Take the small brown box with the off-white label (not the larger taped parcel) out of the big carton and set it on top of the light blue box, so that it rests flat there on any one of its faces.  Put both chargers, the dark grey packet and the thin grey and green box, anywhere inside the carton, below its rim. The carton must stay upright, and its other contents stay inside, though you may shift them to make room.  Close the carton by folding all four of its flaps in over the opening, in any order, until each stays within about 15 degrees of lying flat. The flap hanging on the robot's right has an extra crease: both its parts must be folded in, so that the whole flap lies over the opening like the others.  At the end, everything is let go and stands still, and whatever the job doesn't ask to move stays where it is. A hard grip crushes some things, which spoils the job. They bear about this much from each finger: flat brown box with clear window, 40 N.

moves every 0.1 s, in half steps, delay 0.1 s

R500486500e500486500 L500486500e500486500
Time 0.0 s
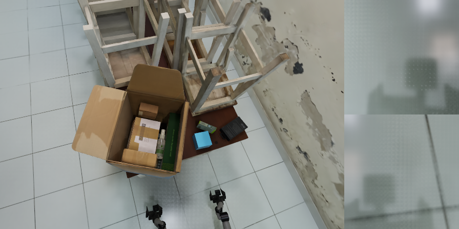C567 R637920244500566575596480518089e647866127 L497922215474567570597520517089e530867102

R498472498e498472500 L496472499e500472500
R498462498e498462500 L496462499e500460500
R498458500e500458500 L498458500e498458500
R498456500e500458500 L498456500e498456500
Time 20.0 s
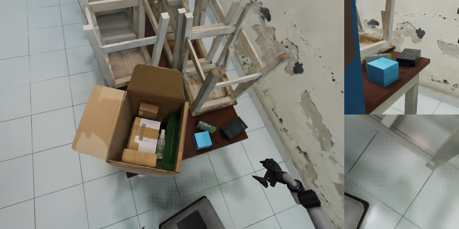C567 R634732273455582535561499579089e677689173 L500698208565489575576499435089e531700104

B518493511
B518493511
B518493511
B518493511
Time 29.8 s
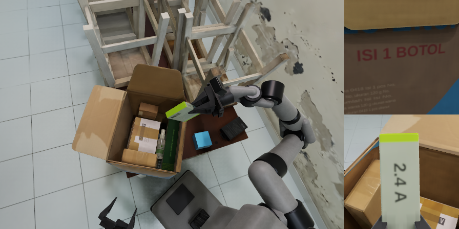C567 R521627306410531470469503595014e636650296 L473698237544489589589499455089e529700143

R421498476537484458490
R420512469541478453490e400156367
R415534448544468445490e371158348
R416560443556462435490e343168334 L501496499e499502499
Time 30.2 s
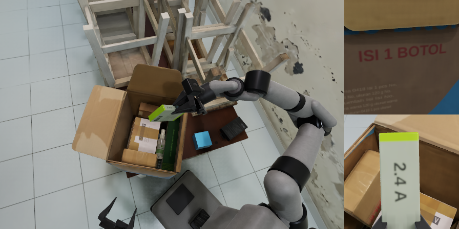C567 R509626306418548469464500593014e628623299 L473698236544489589590500456089e529699143

R422626446564460423490e324212337 L501494499e497512497
R430680448569460414490e308256348 L500504500
R455710469567468426490e332306378 L500508500e497512497
R483720495566476438490e360366413 Le497514494
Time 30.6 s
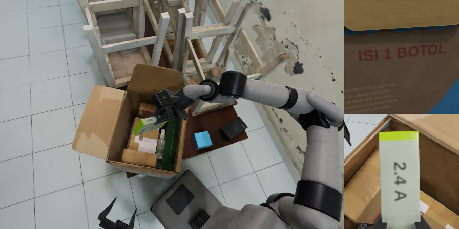C567 R496634296433564462450499586014e613603294 L473698236544489589590499456089e529698144

R508720524557486454490e398432454 Le496518493
R517694535537494472490e432490502 L499506499e496516493
R505612513511498491490e470522538 L499506499e496516493
R491554497e489526544 Le496514493
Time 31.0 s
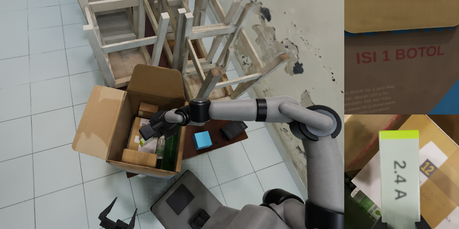C567 R496671298455586478441490580014e597594287 L473697237544489589589500455089e529698144

R498532496e495512531 Le496514493
R506522497e498502523 Le496514493
R504506501e499494518 Le496514493
Re501490517 Le496514493
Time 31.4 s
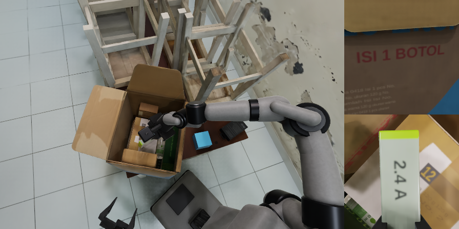C567 R495676298454586477441490580014e596598290 L473698237544489589590500455089e529698144

Re501490517 Le496514493
R503504500e499490516 Le496514493
Re499490516 Le496514493
R501504499e498490517 Le496514493
Re498490517 Le496512493
Re498490517 Le496512493
Re496490516 Le496512493
Re498488514 Le494512495
Re498488514 Le496512493
R501506501
R500512500
R500516500
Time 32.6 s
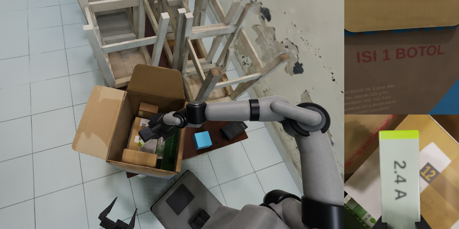C567 R495676298454586477441490580014e596599290 L473698237544489589590500455089e529698144

R500518500
R500518500
R500518500
R500520497
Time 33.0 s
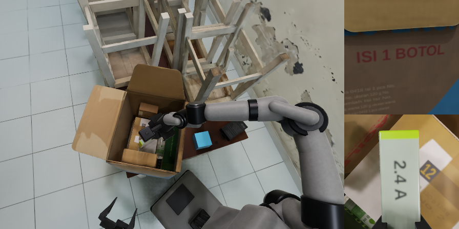C567 R495678298454586477442490581014e596600291 L473698237544489589590500455089e529698144

R500520497500500503490
R500518500
R503520497
R500500500
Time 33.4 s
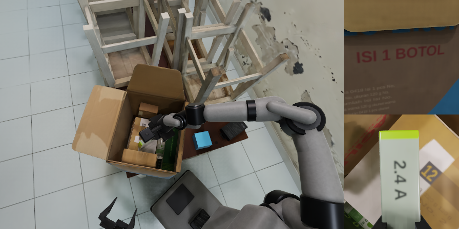C567 R494680298452585478442489581014e596601292 L473698237544489589590500455089e529698144

R500500500
R501500499
hold
R503502500500500500528
R501502499500500500528
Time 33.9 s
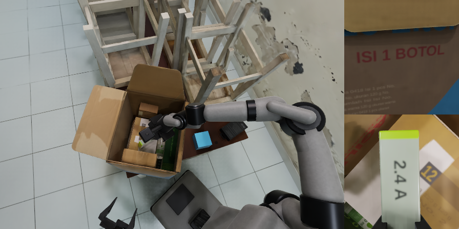C567 R494680298452585478442489581016e596601292 L473698237544489589590500455089e529698144

R501502499500500500521
hold
hold
hold
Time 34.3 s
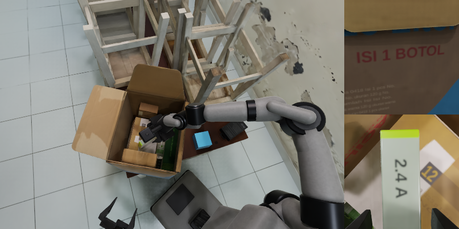C567 R494680298452585478442489581039e596600292 L473698237544489589590500455089e529698144

hold
R504492504500500500506
R509484505500500500506
R519458521506494497540
R528438532511486494540
R512446552524474489533
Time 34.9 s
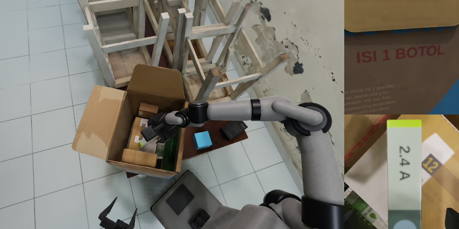C567 R497675299455586477439489578067e598598290 L473698237544489589590500455089e529698144

R495466564533464485514
R485482557535460483505
R480484544533458482500
R478480550533458482500
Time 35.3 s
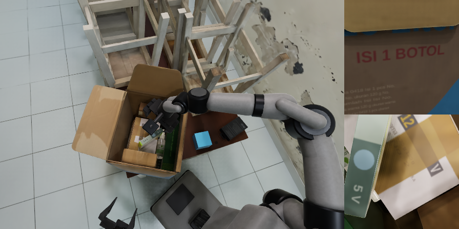C567 R499670312470595488420482557089e594595288 L473698237544489589589500455089e529698144

R480478553535458483500
R482482549532462483500
R483486544529464484500e463514504
R485488533522474488500e473514505
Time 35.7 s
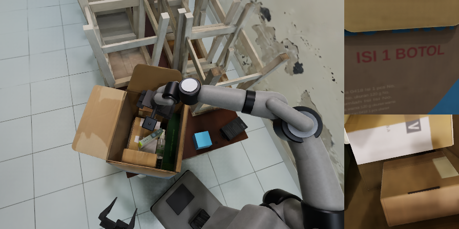C567 R496665323483598506405482527089e586596286 L473698237544489589589500455089e529698144

R491500522514482491500
R498508514507490493500
R499506504
R496502499
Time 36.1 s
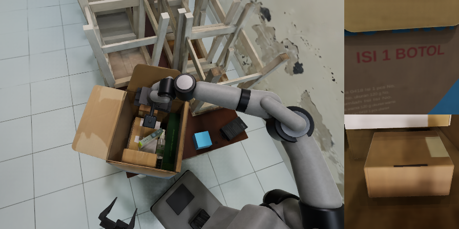C567 R495664328487598513402485514089e583597287 L473698237544489589589500455089e529698144

R496500499
hold
hold
hold
hold
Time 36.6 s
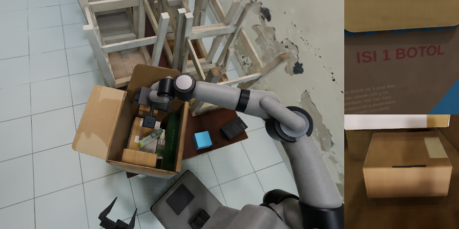C567 R494664328487598513402486514089e582598287 L473698237544489589589500455089e529698144

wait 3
R492528500
R484554502
R483562501
R489552503
R493542510
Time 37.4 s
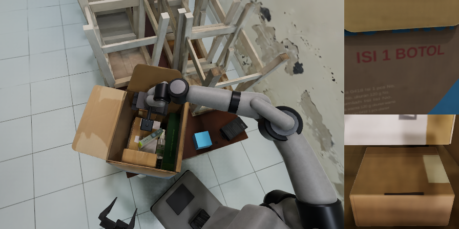C567 R491672327488599512402486512089e579601289 L473698237544489589589500455089e529698144

R495542511
R496546507
R497546509
R499528507500502500478
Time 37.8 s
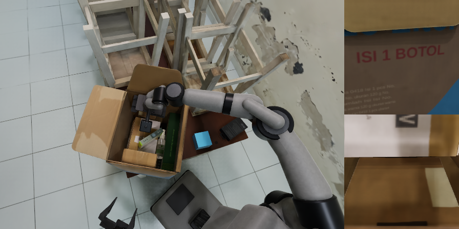C567 R490680328488599512402486512089e577604290 L473698237544489589589500455089e529698144

R500510506500504500478
R502500504501502501489
R500500503501502501493
R502502504500502500493
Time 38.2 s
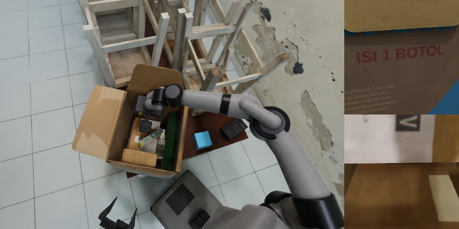C567 R490682328488599512402487513075e576606290 L473698237544489589589500455089e529698144

R502502504500502500493
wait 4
R503470497
R508438494
R507406490
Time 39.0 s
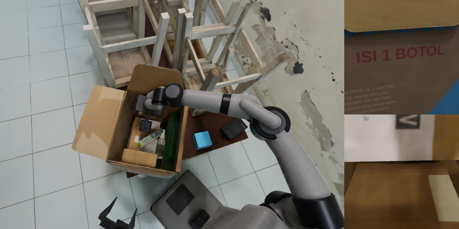C567 R491680329489599512402487514075e577605290 L473698237544489589589500455089e529698144

R501392487
R492378476
R490368466
R507366457488494507490
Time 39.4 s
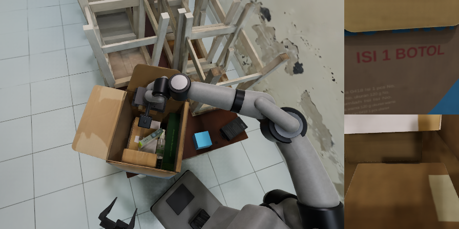C567 R491660326489599512402487516075e581597286 L473698237544489589589500455089e529698144

R524370451476490513490e555470497
R560392457464490515490e582484512
R578412450452486518490
R588428451448484520490
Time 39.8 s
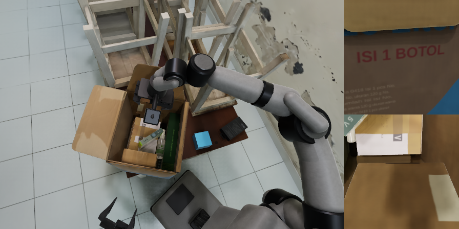C567 R496636314479597491403480512075e591592285 L473698236544489589590500456089e529698144

R588434454450486521490
R595452452447488519490
R599464450445488517490
R611496459447494510490
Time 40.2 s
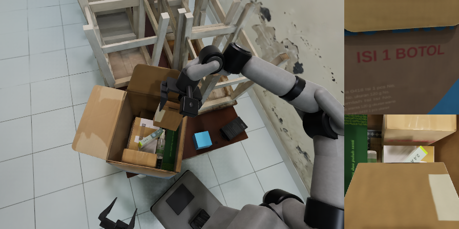C567 R514625303469582453405471512075e609593287 L473698236544489589590500456089e529698144

R618524463448498503490
R614564473456502494490
R604582483464506491490
R596588486470506488504
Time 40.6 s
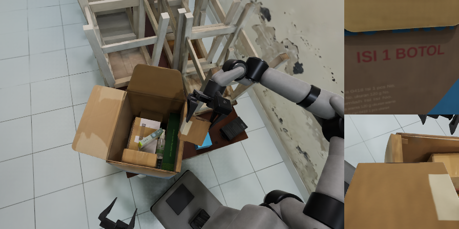C567 R535632296468562428405476522075e626598285 L473698236544489589590500456089e529698144

R592588487471506487500
R589590487471508487490
R587592489471510487490e541530492
R582596495473518491490e538532492
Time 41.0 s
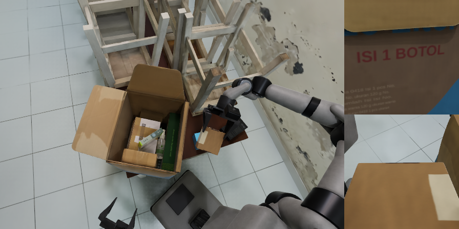C567 R553651293469548418405492531075e635603282 L473698236544489589590500456089e529698144

R576604501474524495504
R565612509476540499500
R554614518480550503490
R541602530486556506490
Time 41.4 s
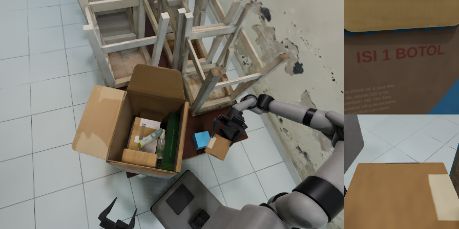C567 R567673293453534419414502551075e640609281 L473698236544489589590500456089e529698144

R528592532489558509490
R514580532495558511504
R509578534495558511500
R504572534498556511490
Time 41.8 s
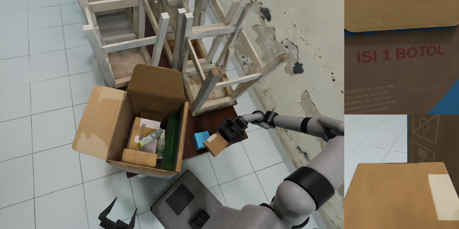C567 R572691300421526444442501582075e640615284 L473698236544489589590500456089e529698144

R500570533499556513490
R499568530499554513490
R499570527496554513504
R499578527496554513500
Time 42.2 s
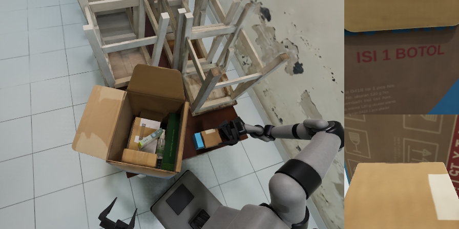C567 R573705309403518482481498598075e637626289 L473698236544489589590500456089e529698144

R501584525498554514490
R499600513498536511490e482616513
R493612502497520509504e486624500
R500596497497510503500
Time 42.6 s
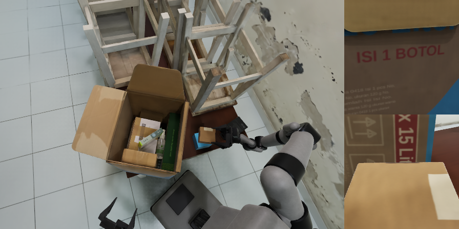C567 R573723315402511514513498599075e633645293 L473698236544489589590500455089e529698144

R504576481494502500490
R498530493
R495500506503500506504
R494490503
